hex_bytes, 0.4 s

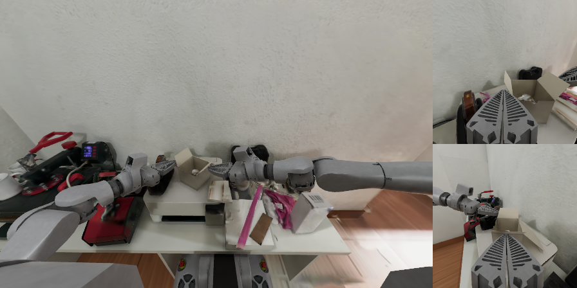R -29 408 427, -82 38 44, 48 2 88, 0. L -208 417 481, 48 30 82, 86 0 -50, 0. Base. Camera 703, 0 54 84, 100 1 0

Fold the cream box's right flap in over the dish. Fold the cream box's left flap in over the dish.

9317F89268028077F9FFF95B9157AE80881481FFFF800800800
